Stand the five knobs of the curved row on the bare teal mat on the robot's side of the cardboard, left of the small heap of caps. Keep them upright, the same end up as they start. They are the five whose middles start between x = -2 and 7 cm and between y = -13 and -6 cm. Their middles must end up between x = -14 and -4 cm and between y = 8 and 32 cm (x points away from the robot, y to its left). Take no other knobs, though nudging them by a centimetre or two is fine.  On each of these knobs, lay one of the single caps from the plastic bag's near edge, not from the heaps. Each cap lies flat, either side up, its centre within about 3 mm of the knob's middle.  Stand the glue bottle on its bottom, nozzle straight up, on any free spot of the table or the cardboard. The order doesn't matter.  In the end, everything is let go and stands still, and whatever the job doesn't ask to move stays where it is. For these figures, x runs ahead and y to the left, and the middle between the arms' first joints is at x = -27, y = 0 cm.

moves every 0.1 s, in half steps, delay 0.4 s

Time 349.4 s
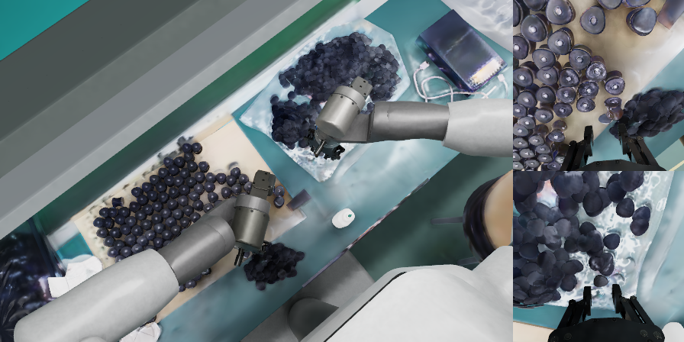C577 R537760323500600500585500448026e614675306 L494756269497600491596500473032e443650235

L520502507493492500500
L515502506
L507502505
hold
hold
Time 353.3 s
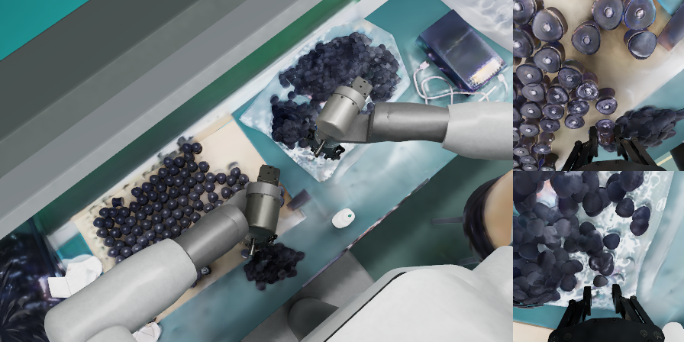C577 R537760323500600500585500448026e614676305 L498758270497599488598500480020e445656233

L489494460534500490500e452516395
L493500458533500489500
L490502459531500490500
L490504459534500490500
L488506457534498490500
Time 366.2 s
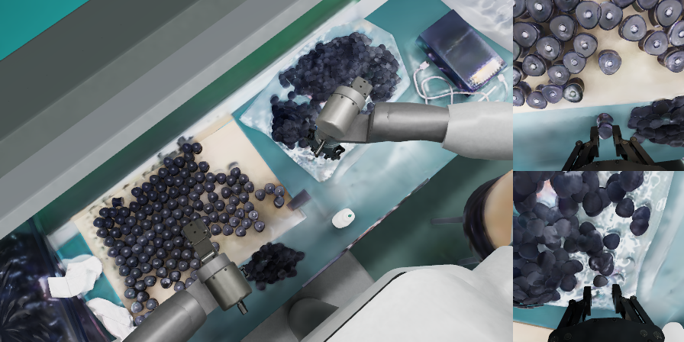C577 R537760323500600500585500448026e614676305 L486759250500600500583500556018e431664201

L502500501500500500514
L500500500500500500509
L500500500500500500505
hold
hold
hold
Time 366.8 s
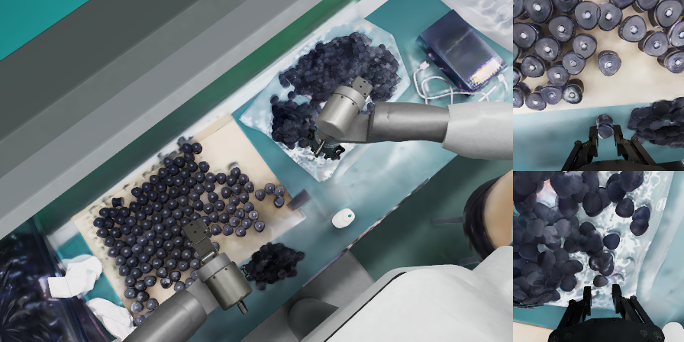C577 R537760323500600500585500448026e614676305 L486759251500600501583500556027e431664201

L500484500
L500470500
L512458521502506501500
L521454539506512502500
L534468559509518501500
L538486564509520501500
L540494565508518503500
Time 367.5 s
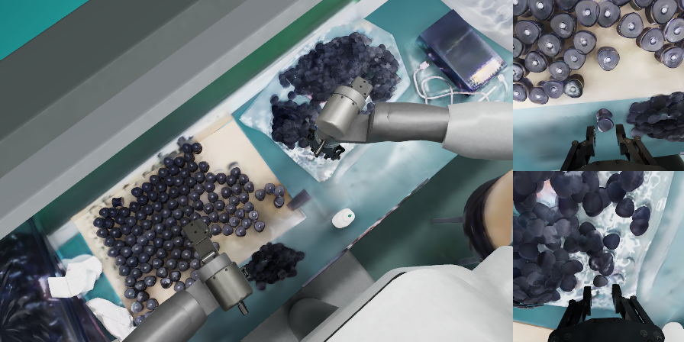C577 R537760323500600500585500448026e614676305 L486755251499600500584501555027e431663203

L537494565508520503506
L539494567509522501506
L537496568510522503500
L539496567509522504500e532488559
L538496564508522503500e534486559
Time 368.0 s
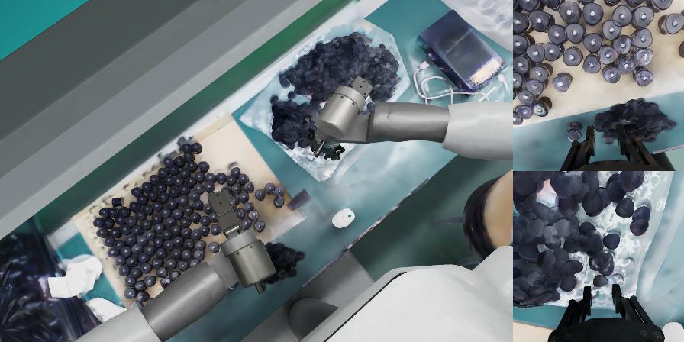C577 R537760323500600500585500448026e614676305 L496751266498600506592499539028e436663216

L534496559508520503500
L519498538506512502500
L518502530506510502500
L517504532505512503500
L520504531503512502500
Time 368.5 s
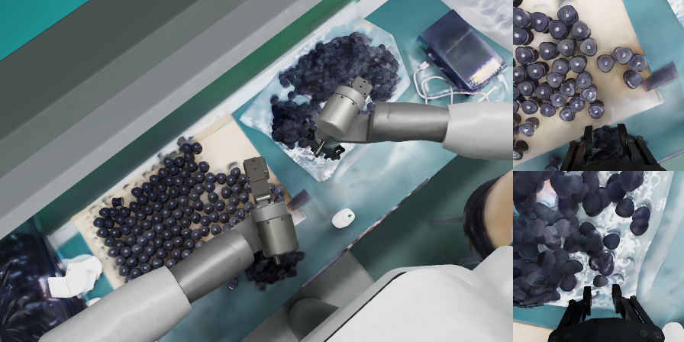C577 R537760323500600500585500448026e614676305 L506750282498599515598499520032e444663229

L513504526504508501500
L511502520503506500500
L508506513502504501500
L505510511502504501500
L504512508
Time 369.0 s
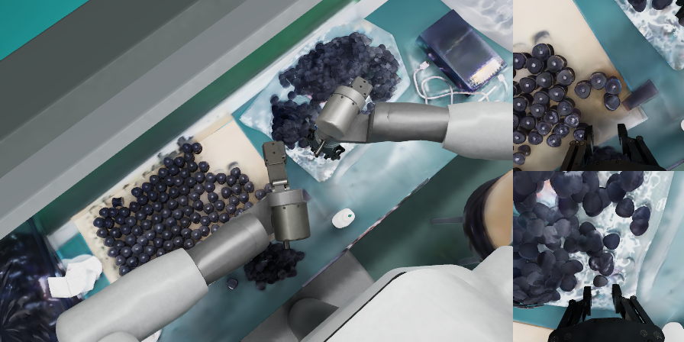C577 R537760323500600500585500448026e614676305 L510751290498598519599499511032e448663235

L505512506502504501500
L507512507
L505510503
L502504501
hold
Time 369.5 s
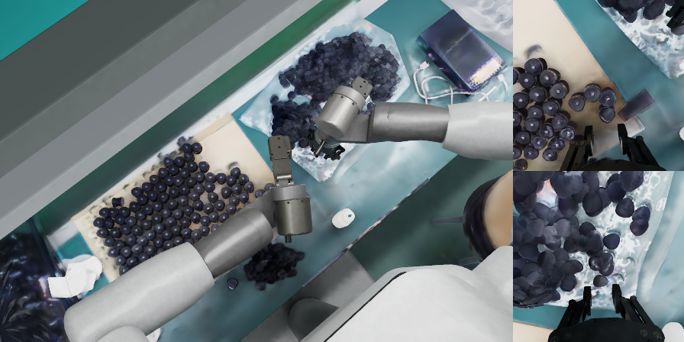C577 R537760323500600500585500448026e614676305 L512753292498598521600500508032e451663236

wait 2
R500508500 L502512501
R498514499 L502522504
R498516499 L500522503
R501512498 L500518503
R501508498 L500516503
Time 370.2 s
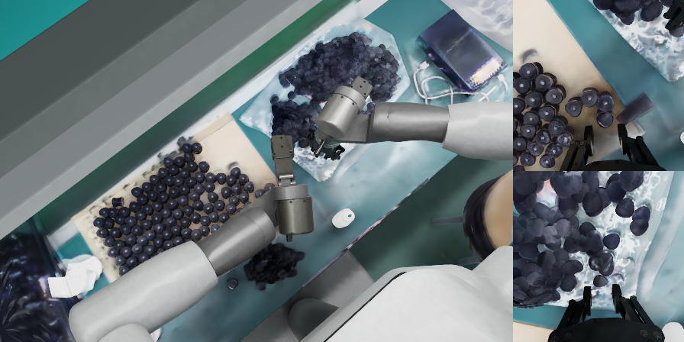C577 R537761323500600500585500448026e614676305 L512755293498598521600500507032e452664237

R501506498 L500516503e507518493
R501506498 L499512502e506518492
R502506501 L502510501
R502506501 L498510503
R500504500501500498493 L499506502
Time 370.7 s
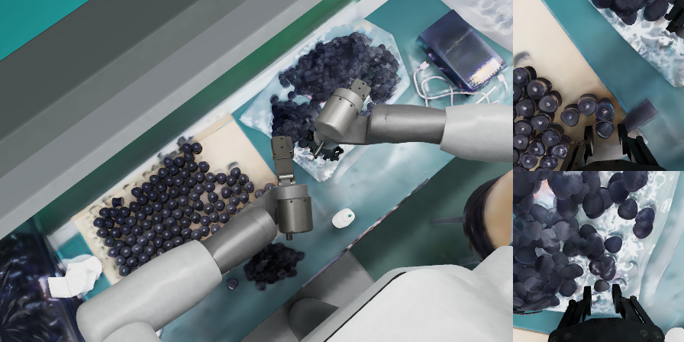C577 R537763323500600500585500448026e613677305 L512760294498598521600501506032e454666237

R500502500501500498493
R500502500500500500495
hold
hold
hold
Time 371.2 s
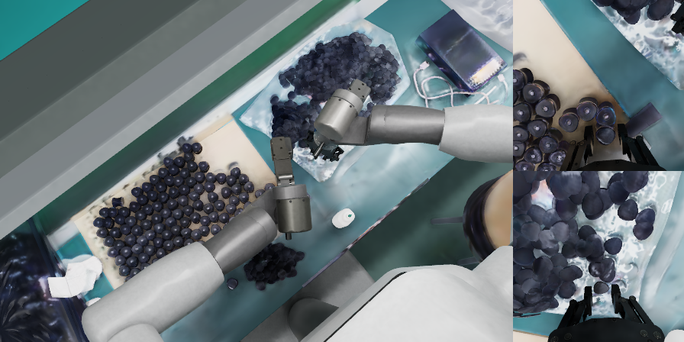C577 R538764322501600500585499448021e613678305 L512761294498598521600500507032e454668236

hold
R499502502500500500491 L500500500500502500483
R500502500500500500491 L500500500500502500483
R500500500500500500494 L499500502500500500489
R499500502500500500494 L499500502500500500495
R499500502502500501494 L500500500500500500495
R500500500500500500504 L500500500500500500495
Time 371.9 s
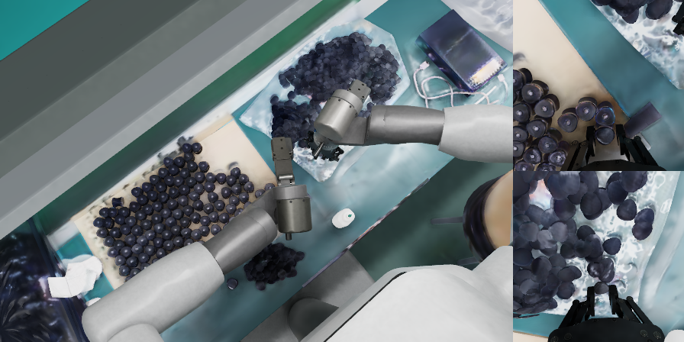C577 R537764322501600500585499448018e613678305 L513762294499598521600500506021e454668236

L500500500500500500506
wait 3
R500492500 L500478500
R500482500 L500458500
R498470499502494501500 L491450481
R496464499502488501500 L478456458
R494474501500490500500 L482472463
R491478496500486500500 L483488458
R490476490500480500500 L476496444
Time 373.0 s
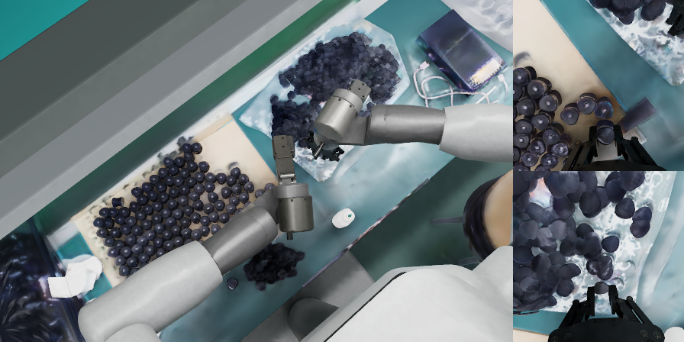C577 R538761322501600500586499449018e613676306 L512755293498598521600500506020e452666235

R486472488502476501500 L468502431
R492482494502484501500 L481502455
R488488489500484500500 L481502455
R484492481500480500500 L477502442e468478470
R479490478500476500500 L470504428e465472463
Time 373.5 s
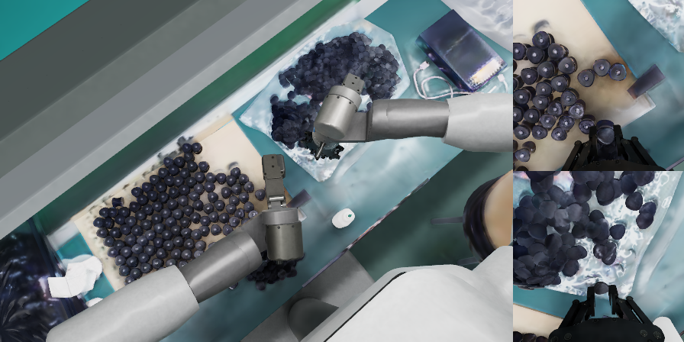C577 R535755320500600500593500462018e612672309 L506752280499598521600500506020e443663227

R486492485500484500500 L480500456
R485494487500484500500 L480500456
R481496482500478500500 L474500443
R477496477500474500500 L469504429
R485496487500484500500 L482502453e481478474
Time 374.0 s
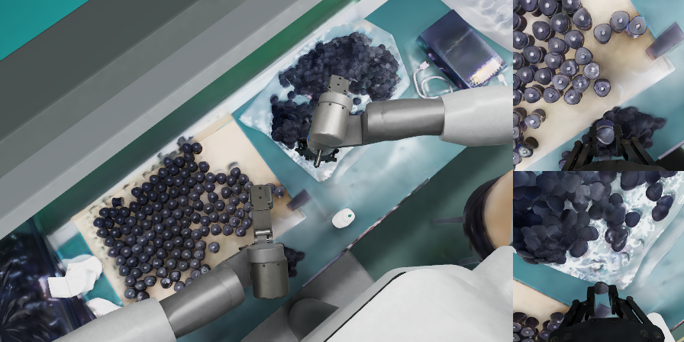C577 R532753317500600500597500477018e610670313 L501753267498598521600500506021e436660219

R483496486500484500500 L482500453e483476476
R481496482500478500500 L473500444
R479496478500474500500 L469502429
R486496488500484500500 L482500453
R483496483500480500500 L484506454
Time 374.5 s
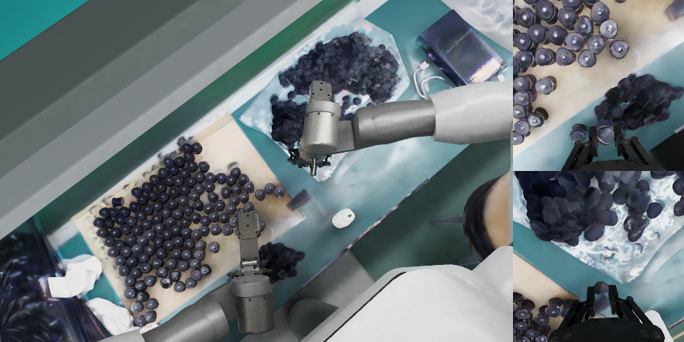C577 R528753313500600500600500494018e606669315 L495753255499598522600500506021e430657209

R477496477500472500500 L480512452
R478496479500476500500 L481512450
R478496482500476500500 L491520471
R478498479500474500500 L496526485
R479498481502476501500 L495526489e505522479
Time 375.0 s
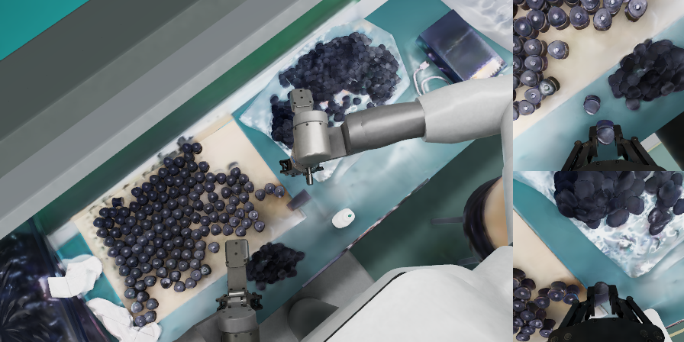C577 R523753307500600500599500515018e601669317 L489754241498598522600501506021e427654199

R484498484503478500500 L497514493e505518479
R488496486501480498500 L500504497
R488496489500482500500
R489498492500486500500
R492498494500492500500
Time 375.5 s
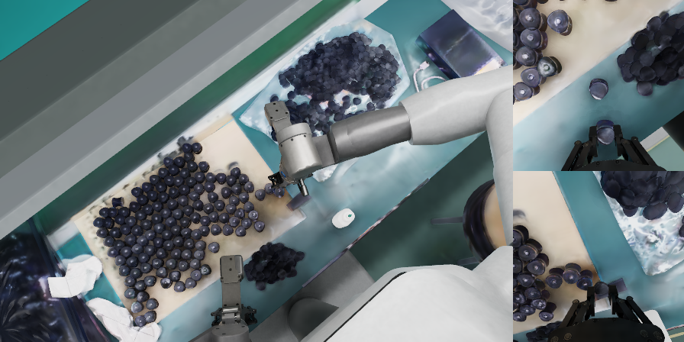C577 R518753302500600500594500535018e595668319 L488759237499598521600500506021e426655193

R492498494500484500500e486486510
R493498493500476500500e482482512
R492498494500480500500
R496498499500492500500 Le501506491
Le501506491
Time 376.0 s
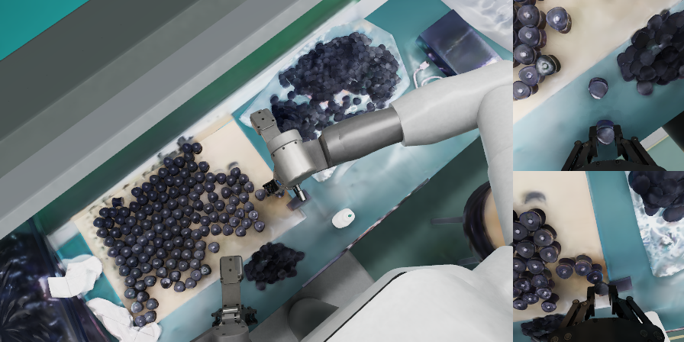C577 R515752300500600500588500548018e591668320 L488759237499598521600500506021e427656192

hold
hold
hold
R501508498 L500506500
R500516497 L500510500
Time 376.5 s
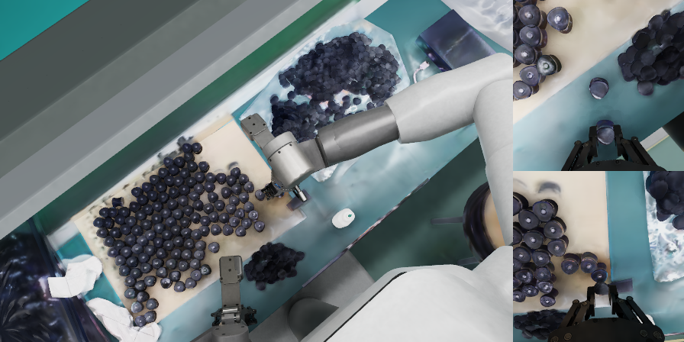C577 R514752299500600500584500555018e589666321 L488759237499598521600500506021e427656191

R502520497 L500510500
R502518497 L502508501
R502512497 L503506500
R502512497e492492504 L503508500
R502516497e491492506 L503510500
R502510501 L503508500
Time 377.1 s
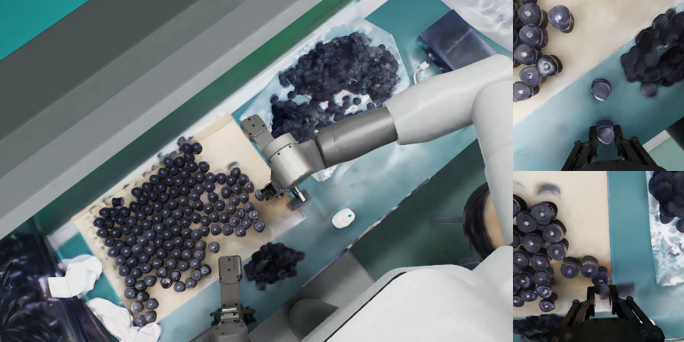C577 R514755300500600500584500555018e589666321 L487761237498598521600500506021e427657192

R500506500 L504506498
L504504498
L504502498
hold
hold
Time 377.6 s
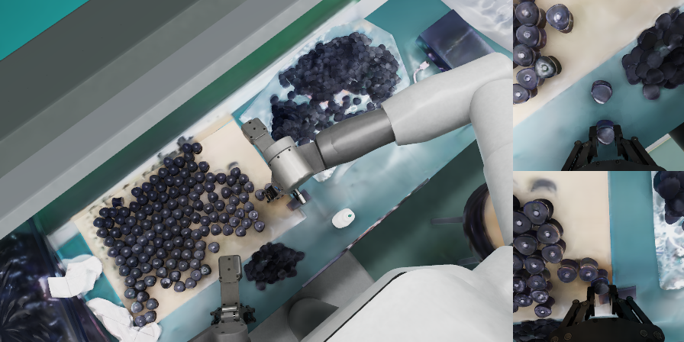C577 R515758299500600500583500555018e588666321 L487762237498598521600500506021e427658192

hold
hold
hold
R500500500500500500514 L500500500500500500514
R500500500500500500508 L500500500500500500513
L500500500500500500509
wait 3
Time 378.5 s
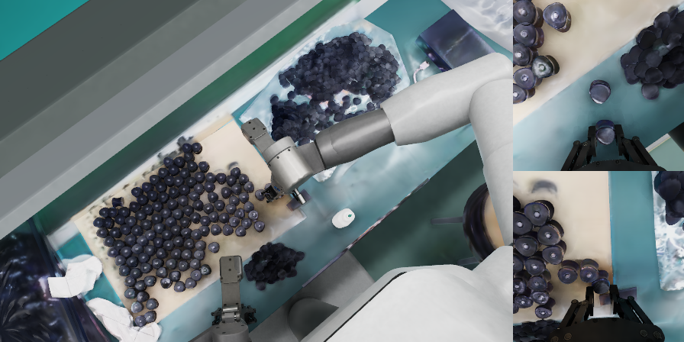C577 R514758299500600500583500555027e588666321 L488763237498598521600500506031e427658192

hold
R502484501500496500500 L500480500
R503468502 L502458501
R514464518502486501500 L510452527500490500500
R526468533502476501500 L518458554500480500500
R525476530500482500500 L521470554503484500500
R528490530500482500500 L521484557504484501500
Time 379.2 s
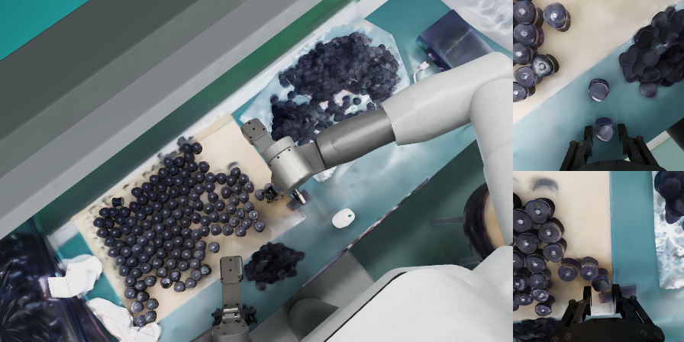C577 R515755299501600499583500556026e589664322 L488759237499598520600500506032e427658193

R535498534500478500500 L525492562503480500500
R543502540501478498500e534464507 L531494571501478498500
R528500527502486501500e520470507 L518496547500484500500
R528498530502486501500 L519494550502484501500e520498558
R536498533500478500500 L524496559500478500500e526496570
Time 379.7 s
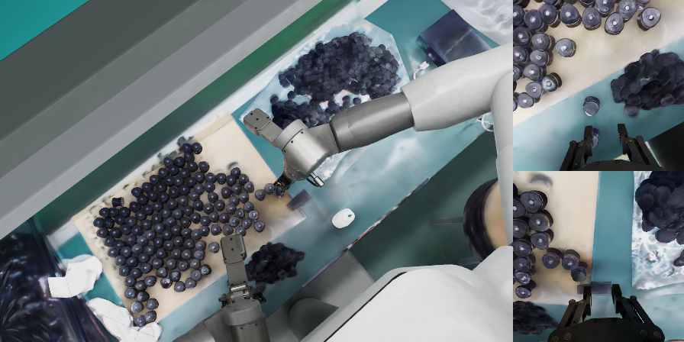C577 R522751306500600500570500571026e596658324 L493753249495598520597500523032e430660203

R543500540501476498500 L526492575502478501500
R528500527501486498500 L516494550502486501500
R529502528500486500500 L520494548503484500500
R535502534500478500500 L524496556500478500500e535502551
R546502542501478498500 L529494570501476498500e543502560
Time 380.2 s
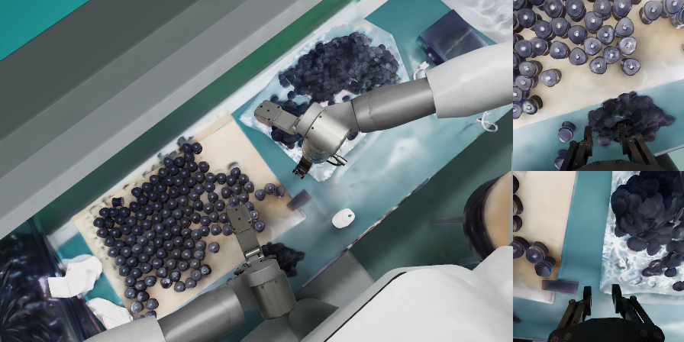C577 R531752314500600500555500583026e603652324 L499752263491598518591501541032e437663218

R528500527498486499500 L516494550502484501500
R529502528498488499500 L517494549500484500500
R533502536500480500500 L524494559500478500500
R542502542501480498500 L527494568501476498500
R529500525501488498500e509474501 L519496545500484500500
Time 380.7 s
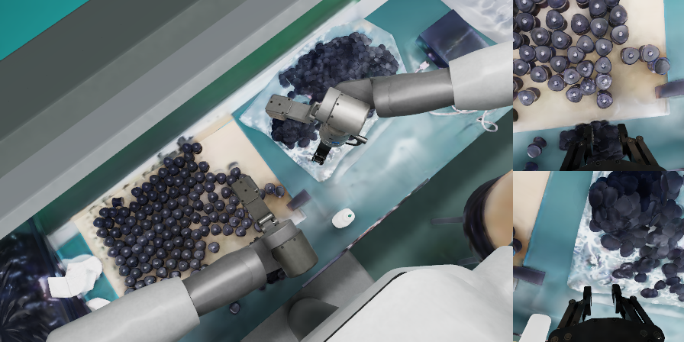C577 R539753322501600500542500591026e609649323 L505751277488598518584500555032e445665229

R522508521500488500500e501474506 L515500538500484500500
R518514523502484501500 L515502538500482500500
R519514521501488498500 L513504536500484500500
R515512513500490500500 L511502530500486500500
R511508513500492500500 L509502521500488500500
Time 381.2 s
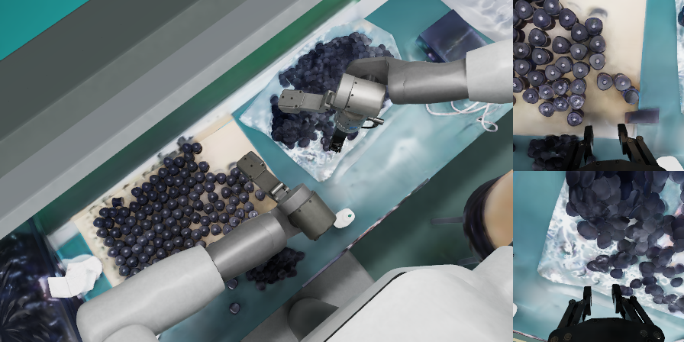C577 R545754328500600500526500597026e613646322 L510750289486598515573500568032e454666238

R509508509500494500500e490486507 L508504516500492500500
R504510508500494500500e487486508 L506508512498492499500
R503508507501494498500 L505510511498492499500
R503508507503494500500 L505510511500492500500
R502508504500494500500 L506508509500492500500
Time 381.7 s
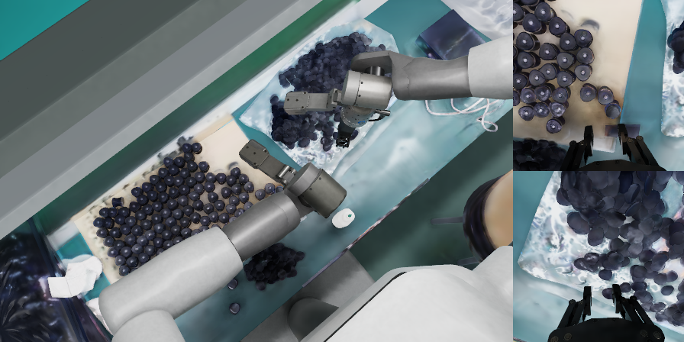C577 R549758332500600500517500599026e612644323 L513752296483598514565500576032e461666242

R503508502500496500500 L504508508500494500500
R499504504 L502504504
Re495492504
hold
R500498503
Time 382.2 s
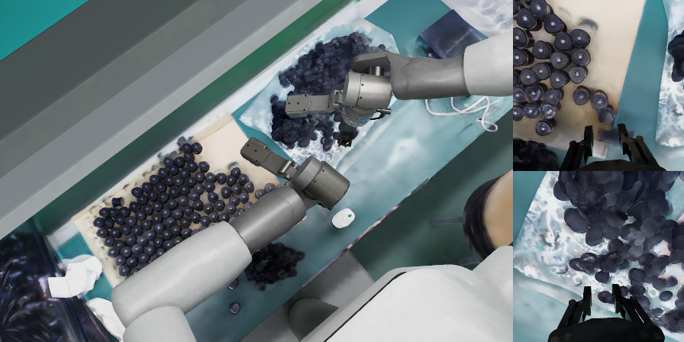C577 R550760333500600500512500599026e611642324 L514754298483598512560501580032e464668243

hold
hold
hold
R499508502 L499512504
R496514502 L497522505
